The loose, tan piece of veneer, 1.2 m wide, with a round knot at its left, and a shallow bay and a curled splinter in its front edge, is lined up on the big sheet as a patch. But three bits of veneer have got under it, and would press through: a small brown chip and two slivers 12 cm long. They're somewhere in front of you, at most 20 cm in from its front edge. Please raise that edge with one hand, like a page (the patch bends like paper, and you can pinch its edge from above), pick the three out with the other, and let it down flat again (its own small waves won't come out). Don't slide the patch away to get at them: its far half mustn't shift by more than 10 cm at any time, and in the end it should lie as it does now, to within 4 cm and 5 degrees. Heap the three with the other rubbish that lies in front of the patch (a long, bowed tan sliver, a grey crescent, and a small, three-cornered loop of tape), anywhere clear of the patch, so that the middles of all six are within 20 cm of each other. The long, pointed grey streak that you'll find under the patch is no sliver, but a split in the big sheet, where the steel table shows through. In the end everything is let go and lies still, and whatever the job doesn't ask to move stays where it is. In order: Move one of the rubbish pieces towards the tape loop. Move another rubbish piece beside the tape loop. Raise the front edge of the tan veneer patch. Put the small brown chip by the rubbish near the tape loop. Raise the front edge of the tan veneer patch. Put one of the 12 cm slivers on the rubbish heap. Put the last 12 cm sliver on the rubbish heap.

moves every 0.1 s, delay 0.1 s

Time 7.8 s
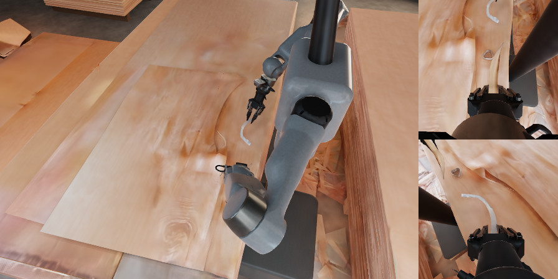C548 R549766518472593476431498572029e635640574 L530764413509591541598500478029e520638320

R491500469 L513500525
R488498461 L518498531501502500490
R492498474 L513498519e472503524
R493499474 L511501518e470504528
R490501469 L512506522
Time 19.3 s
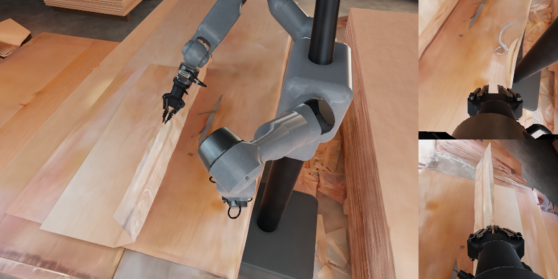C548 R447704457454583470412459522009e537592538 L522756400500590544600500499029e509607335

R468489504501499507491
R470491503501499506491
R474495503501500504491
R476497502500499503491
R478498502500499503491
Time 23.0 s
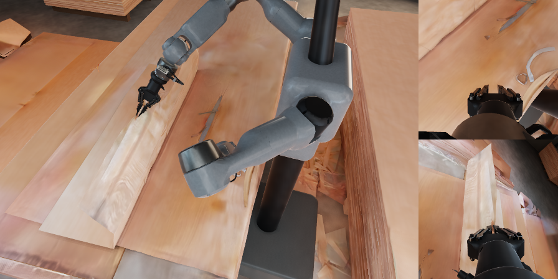C548 R422700462445578471417449521009e531599535 L504761431488595529587496549029e493628348

L485503528498489499500
L482504530497487499500
L484503528498490499500
L483503528498489499500
L482505529498487499500
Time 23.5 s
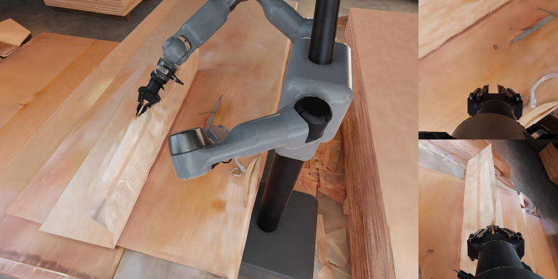C548 R422700462445578471417449521009e531599535 L497762443485596522576497565029e485634362

L483503528499489499500
L483504526498489499505
L481504530497487499505
L483504528497488499500
L482505527498490499500
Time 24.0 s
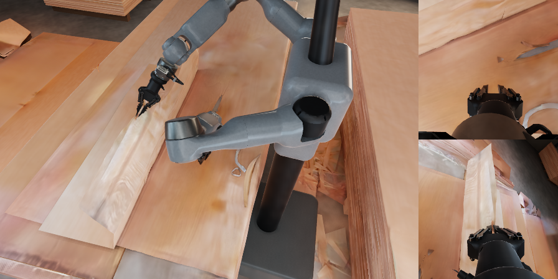C548 R422700462445578471417449521009e531599535 L489764457484598514560499580034e481639377

L481508528498490499500
L482507527498491500500
L485508522499495500500
L488508517
L491507513
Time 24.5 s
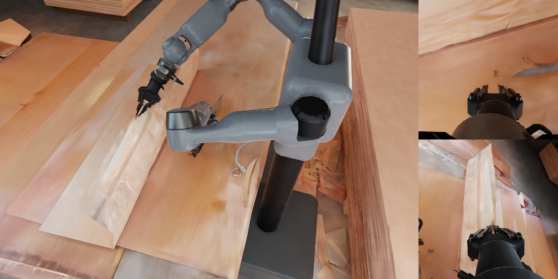C548 R422700462445578471417449521009e531599535 L481768470483598509550500586034e479644390

L494506512
L495505509
L496504507
L497503506
L499503505
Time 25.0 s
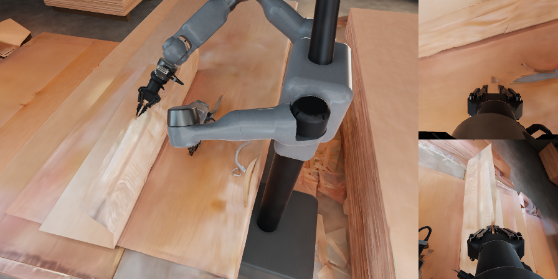C548 R422700462445578471417449521009e531599535 L478770473483598509550500586034e479645394

L499502504
L499502505
L499502505
L500502504
L500502502
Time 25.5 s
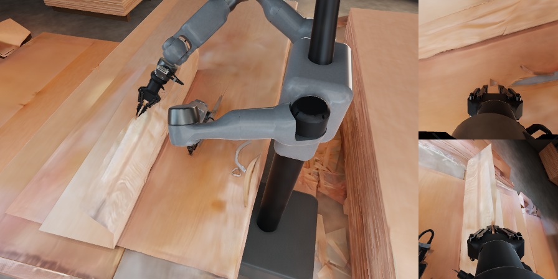C548 R422700462445578471417449521009e531599535 L477771475483598509550500586034e480646396

L501501501
hold
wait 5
L499503502501501500500
L497506503
L496506501500501500500
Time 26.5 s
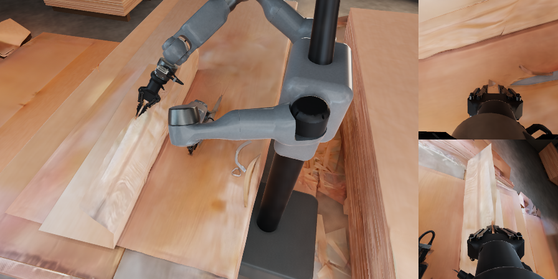C548 R422700462445578471417449521009e531599535 L477772477484598511551499586034e480647397

L496505501
L496505501
L497505500
L499506499
L499504499
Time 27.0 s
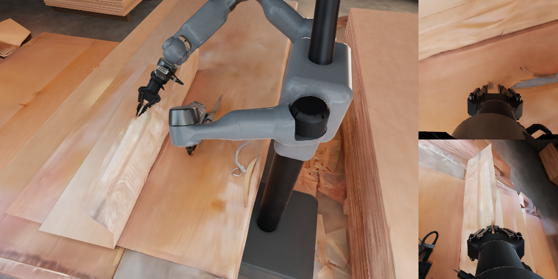C548 R422700462445578471417449521009e531599535 L476775477484598511552499586034e480649397

L499503499
L499502500
L499501500499501501467
L499501500499501500467
L500501499500500500477
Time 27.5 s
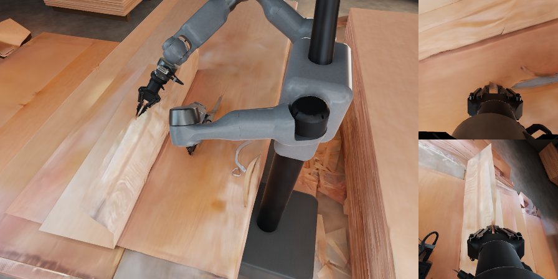C548 R422700462445578471417449521009e531599535 L476775477484598510553500585025e480649398

L499501499500500500477
L499501499500500500477
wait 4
L501492498
L502484497
L513473491501504501490
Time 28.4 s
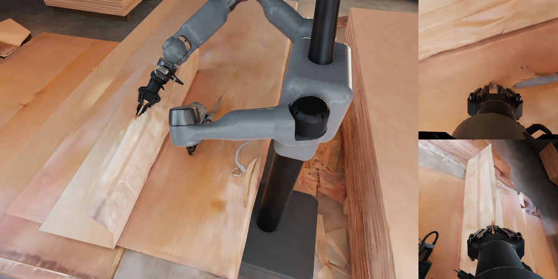C548 R422700462445578471417449521009e531599535 L476773475484598510552500585025e480647396

L524467486502507501490
L532478481502513500490
L533490481502517501490
L525497485501512500490
L525497486502512500490
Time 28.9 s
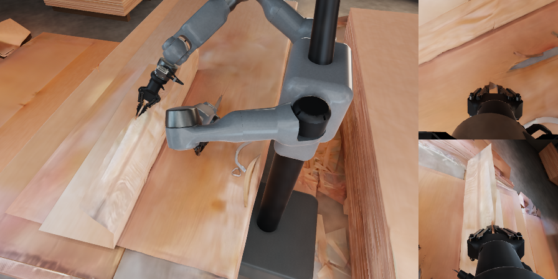C548 R422700462445578471417449521009e531599535 L488765467485598515568499573025e479640386

L526497483502515501490
L526498484501512500490
L526497485502512500490
L527497483502515501490
L525498484501511500490
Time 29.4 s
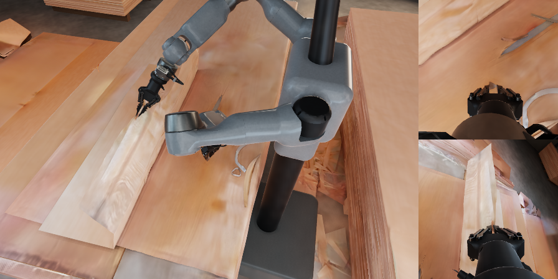C548 R422700462445578471417449521009e531599535 L499765458487597522584499555025e480637379

L525498485502512500490
L527497482503515501490
L525498483501511499490
L525498484501512499490
L526497483502515501490
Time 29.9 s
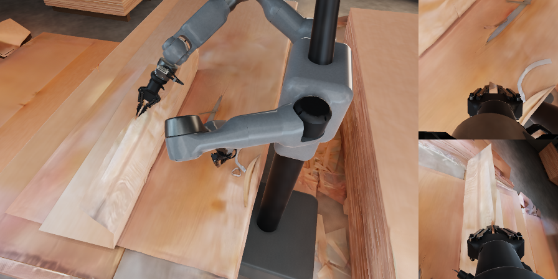C548 R422700462445578471417449521009e531599535 L511765450491596528594499534025e482635373

L525498483501511500490
L525499484502512500490
L526500482502516501490
L522500485501511500490
L517508489501506500490
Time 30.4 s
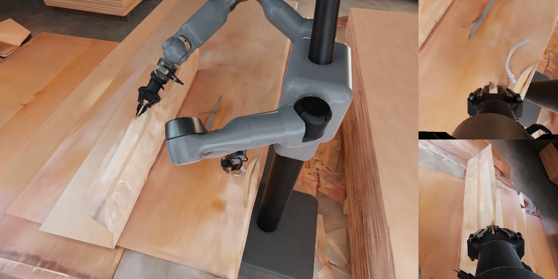C548 R422700462445578471417449521009e531599535 L523765440497595531599499511025e482635370

L515515491501504500490
L517517489500504500490
L511512493500503500490
L506510497
L500509501
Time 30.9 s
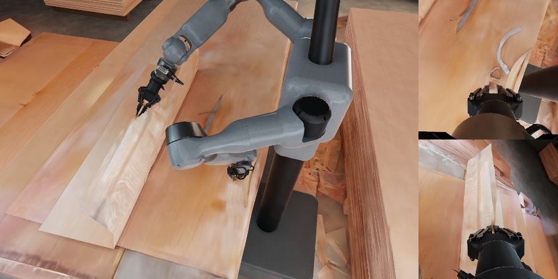C548 R422700462445578471417449521009e531599535 L529773436498595532600500506025e482639370

L500506502
L500502502
L500499503501500500514
L500498503501500500512e498496508
L500497502501500500509e498495508
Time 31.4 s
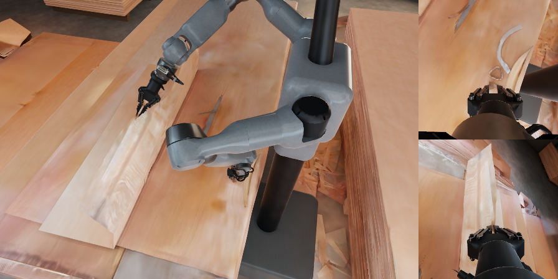C548 R422700462445578471417449521009e531599535 L529774436499595532600499506034e482640371

L499496502
L501489502
L501482502
L500487502
L500495501
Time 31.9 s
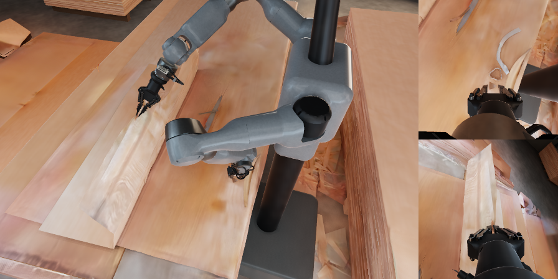C548 R422700462445578471417449521009e531599535 L528770436498594533600500506035e482637372

hold
L500498501
L500498501
L501498501
hold
hold
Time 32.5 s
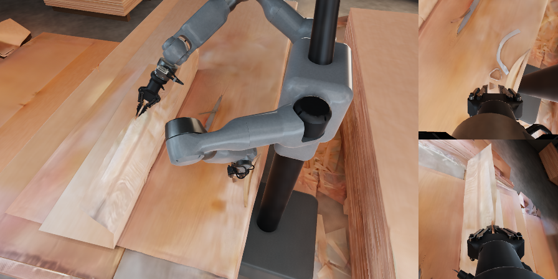C548 R422700462445578471417449521009e532599536 L529769436499594533600500506035e483634370

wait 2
R507500499 L497491489500501500500
R514500497 L494482477501502500500
R517499496 L493479472501502501500
R523499495500500498491 L494485469503503500500
R528501493499500497491 L494491466504504500500
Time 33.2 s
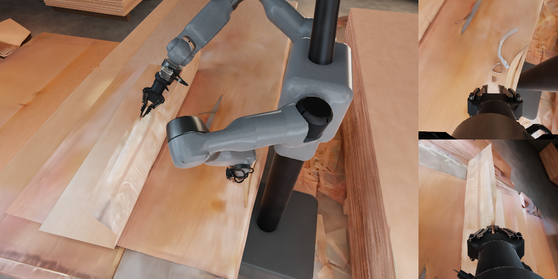C548 R429700460446579472416450521009e533598537 L526762427500593537600500501035e487625360

R530501492499500497491 L492495462503504500500
R531503492499500496491 L493495463504504500500e525476466
R531504492498500495491 L489496462504504501500e525478469
R530505493498500494491 L489497461503504500500
R517502496499499497491e505491498 L492499476
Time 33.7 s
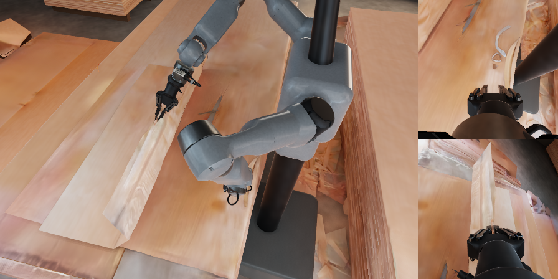C548 R445703456452583470412458522009e537595540 L523759409504590544600500492035e497613346

R518506495499499496491e503491496 L494501490
R527513495499500494491
R527514494499500494491
R525515495499500494491
R527519495498500493491e499499497
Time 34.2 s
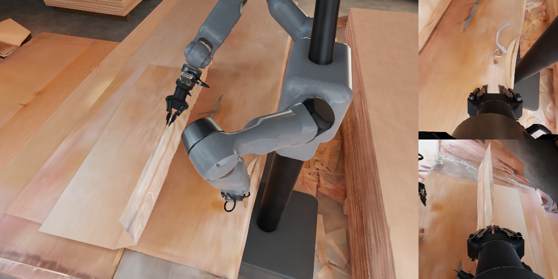C548 R457709453461586467408467523009e537594540 L522759406504590544600500492035e499610345

R527520495498500493491e498498495
R524522496499500493491
R524525495499500492491
R522524496499499493491
R521526496499499493491
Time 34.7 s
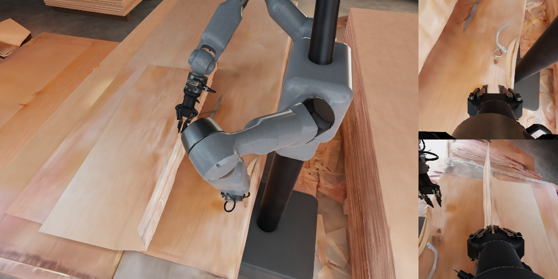C548 R468718451471589464405478523009e535596539 L522759406504590544600500492035e499610344

R521529496499500492491
R520529496499500492491
R519529496498500493491
R521531496498500493491
R518526497499500494491
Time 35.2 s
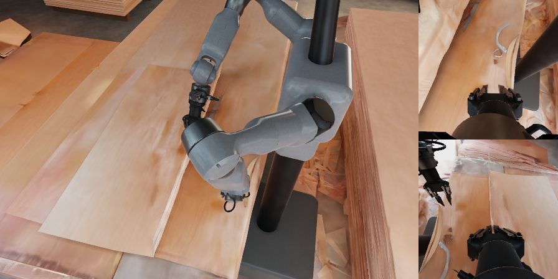C548 R478732448482591462403490523009e531603539 L522759406504590544600500492035e499610344

R520524497499500495491
R524524495499500495491
R526523495500499495491
R527521495500499497491
R530521494e497518505
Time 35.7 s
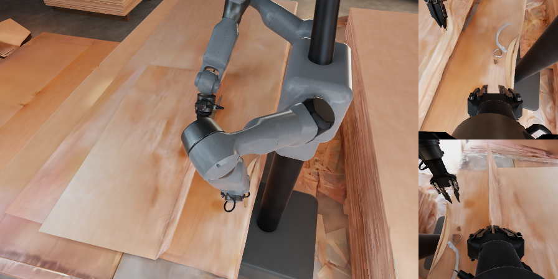C548 R488742446487591461403496522009e528610539 L522759406504590544600500492035e499610344

R527517495e498516505
R525518495
R524521495500499499491
R523518496
R521521496
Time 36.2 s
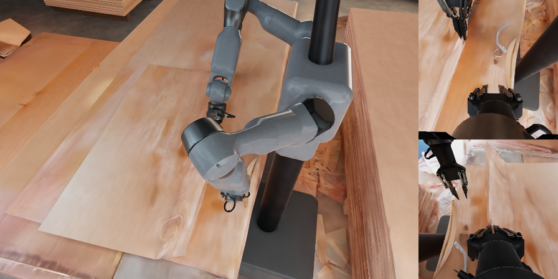C548 R500751443490591460402498521009e526618539 L522759406504590544600500492035e499610344

R520527496e495527502
R522525496e496527503
R519526496
R513527497
R513525499
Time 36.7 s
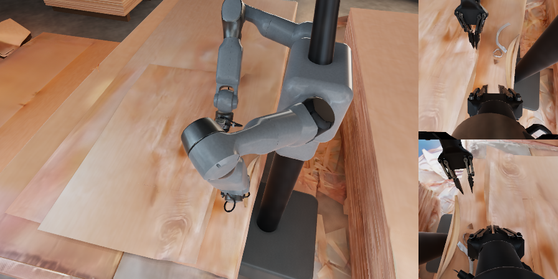C548 R507763441489591460402497521009e524628539 L522759406504590544600500492035e499610344

R509521499e499523502
R506519500e501523504
R504517499
R503514499
R503511500
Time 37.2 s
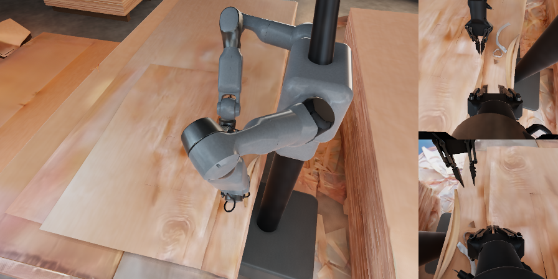C548 R509772441490591460402498521009e523637539 L522759406504590544600500492035e499610344

R503510501
R502507501e503510504
R502506501e503511505
R501505500
R501505500
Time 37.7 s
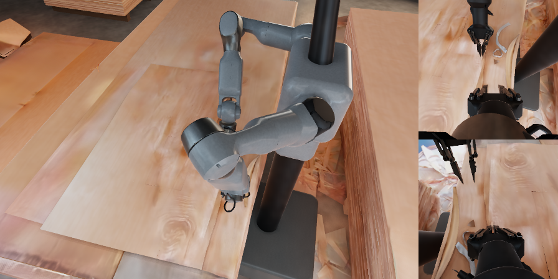C548 R510775441490591460402498521009e524641539 L522759406504590544600500492035e499610344

R500506500
R501506500
R501504500
R501503500
R501502500
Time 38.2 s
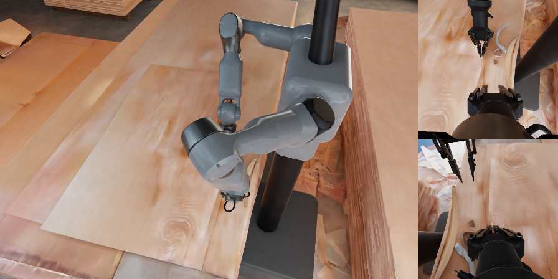C548 R510776441490591460402498521009e524643539 L522759406504590544600500492035e499610344

R501502501
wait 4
R501500501500499500514
R501499501500499500513
R500497500500500500513
R498496501500500500506
R497486501500500501505
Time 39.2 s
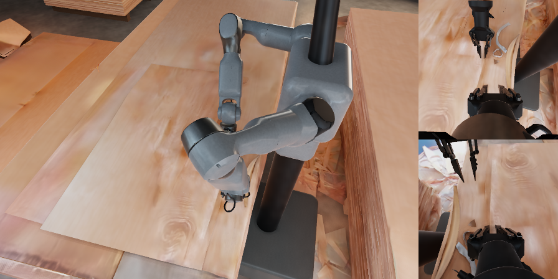C548 R511776440491591460402499520022e524641540 L522759406504590544600500492035e499610344

R497477501
R503470506500501501500
R508469514
R512469519499502500500
R512479527499507500500 L498501509500501500500
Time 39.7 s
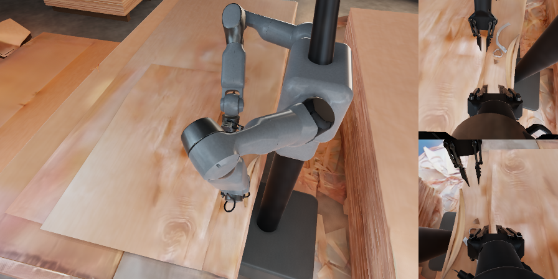C548 R515764445490591460402499522025e528634546 L522759406504590544600500492035e498611345

R512489533500512501500 L496503518500503500500
R513495532500513500500e523492525 L495503521501503500500
R514496531499513499500e524492523 L494503520500503500500
R512497534500513500500 L495504519500503500500
R513498535500514500500 L494503521500504501500
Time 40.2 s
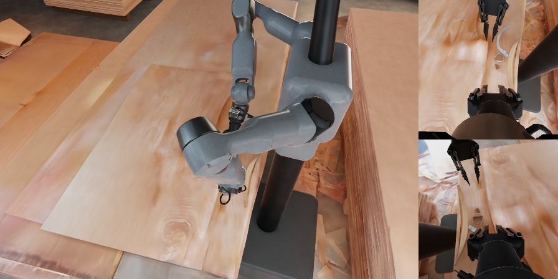C548 R520762462481591464409498542025e541630559 L519761416505590544599500487035e495614349

R514497534500514500500 L495504519500503500500
R514497534500514500500 L495503521500503500500e492509511
R513497533499513500500 L495504519500503500500
R513498534499513500500 L495504521500503500500
R512498536500514500500 L494505520500503500500
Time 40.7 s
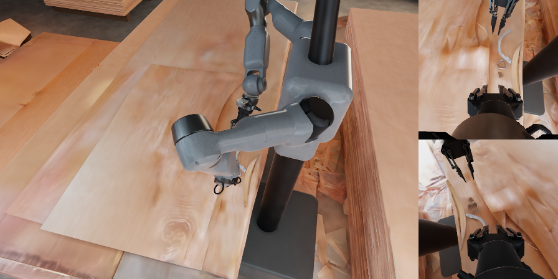C548 R527761479473591469422498562025e558630572 L516763425508590543598500483035e490618356

R512497534500514500500 L494505521500504500500
R511497533500514500500 L494507519
R512497534500514501500e558502517 L495508519500502500500
R510497531499513501500e559503515 L496509516
R507498520499509500500 L497506510
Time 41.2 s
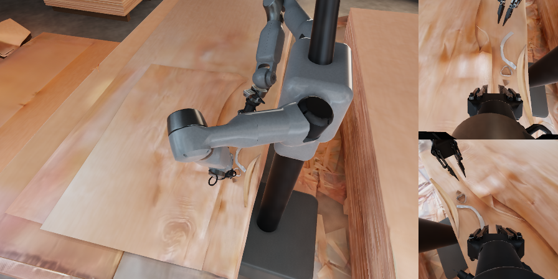C548 R534761497467591476438498578025e580629580 L514766435510590543598500479035e486622364

R503497517500507501500 L498505508
R504497516500507501500 L498506508
R505498515499507500500 L498506508
R502497511499506501500 L499505506
R500497510500505501500 L499504506
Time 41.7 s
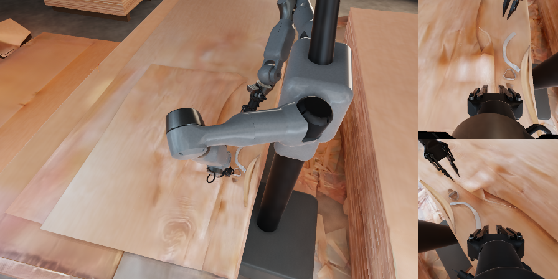C548 R537761505465591480447498585025e596630582 L513768439510590543598500478035e484625367

R501498507500503501500 L499503505
R500497505500502501500 L499503504
R500498505500502500500 L499503503
R498497504499502501500 L500502502
R499498504499502501500 L500502503
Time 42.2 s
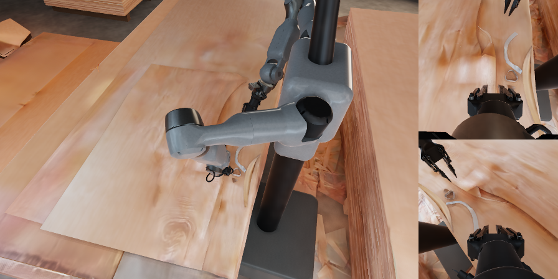C548 R539761508464592481450499587025e604631582 L512770440510590543598500478035e483626369

R499498505500503501500 L500502503
R498498505 L499502502
R498498502
R497498500
R497498499
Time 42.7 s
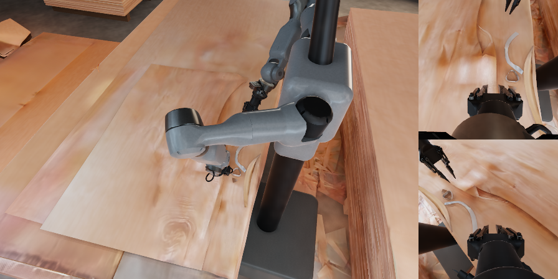C548 R539761509464591482452498588025e609632582 L512770441510590543598500478035e483627370

R497498499
R497498499
R498498499
hold
hold
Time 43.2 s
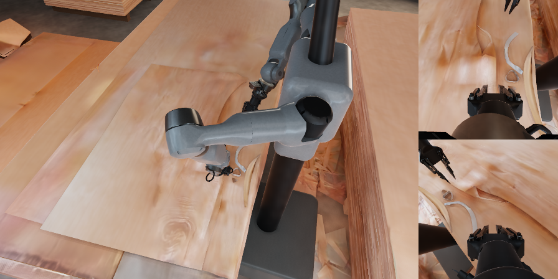C548 R538760509463591482452498588025e609632582 L512770441510590543598500478035e483627370

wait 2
L500504500
L499507500
L499507500
L499505500500501501500
L499505500
L500505500
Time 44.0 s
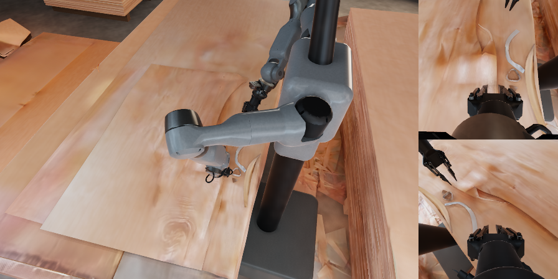C548 R539760509463591482452498588025e609632582 L512773441509590543597500478035e482629371

L500504500
L500502501501500500487
L500502502501500500487
L500502501500500500480
L500502501500500500487
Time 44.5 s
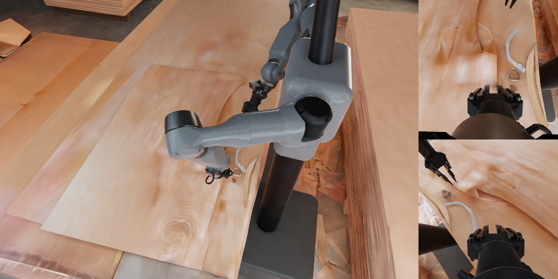C548 R539760509463591482452498588025e609632582 L511775441509590543597501478020e482631372

L501502501500500499481
L501501500500500499487
L501500500500500500492
L501500500500500500492
L501500500500500500492
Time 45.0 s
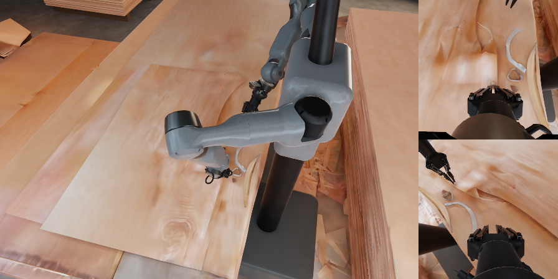C548 R539760509463591482452498588025e609632582 L511775441509590543598501478009e482630372

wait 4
L501494500
L500488500
L496476500
L493466501
L488462503
